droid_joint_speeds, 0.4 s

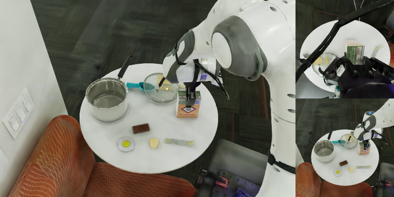R joints -22 24 -23 -131 19 153 -86, 364 -377 84, 0 0 -100, -43 90 0, 51. Camera 186 381 970, 29 -59 -75, -90 -44 0

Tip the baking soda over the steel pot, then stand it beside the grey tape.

[0.05, -0.06, -0.06, -0.01, -0.07, -0.05, 0.07, 0.88]
